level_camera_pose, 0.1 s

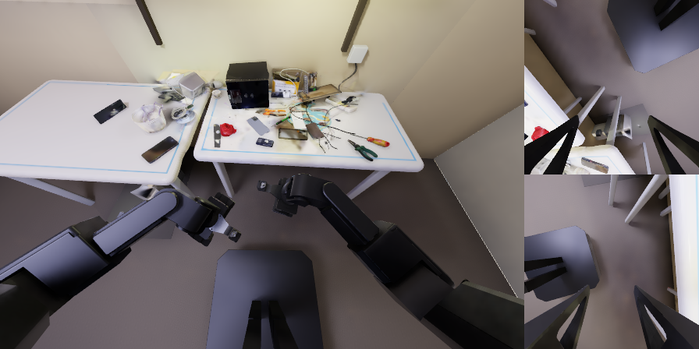R 65 531 201, -26 95 17, 25 -11 96, 65. L -136 527 132, 11 98 18, -51 21 -83, 99. Base. Camera 662, 1 87 50, 100 -1 0
R516633300474595517525489596065 L466632283511598518449521417099 B500500500

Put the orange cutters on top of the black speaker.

B510500500
